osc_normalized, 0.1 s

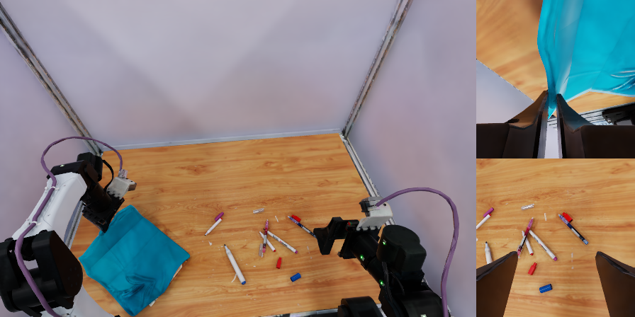R 194 -271 215, 90 16 -41, 6 -97 -25, 87. L 312 387 118, 3 4 -100, -53 -85 -5, 9. Camera -46 -12 830, 64 -4 -77, -9 -100 -2

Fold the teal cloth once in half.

[0.000, 0.000, 0.000, 0.000, 0.000, 0.000, -1.00, -0.055, -0.070, 0.042, 0.036, -0.030, -0.025, 1.00]
